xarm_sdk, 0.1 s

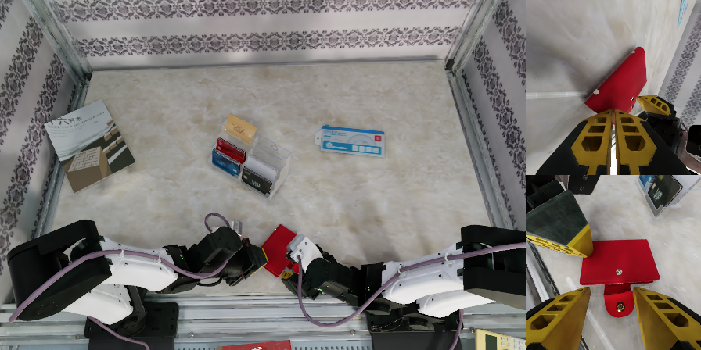R 113 -58 25, 49 58 -65, 76 -66 -2, 53. L 124 17 29, 24 -70 -67, 26 -62 74, 0. Camera -159 -12 942, 49 2 -87, -1 -100 -4
right.set_servo_cartesian([113.0, -57.5, 25.2, -178.5, -49.2, 47.9])
right.set_gripper_position(488)
left.set_servo_cartesian([124.2, 16.7, 28.9, 132.2, 1.7, 20.8])
left.set_gripper_position(0)

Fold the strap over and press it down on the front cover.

right.set_servo_cartesian([110.5, -67.3, 14.4, -179.8, -46.3, 48.9])
right.set_gripper_position(497)
left.set_servo_cartesian([129.9, 20.0, 25.0, 132.9, 0.4, 22.4])
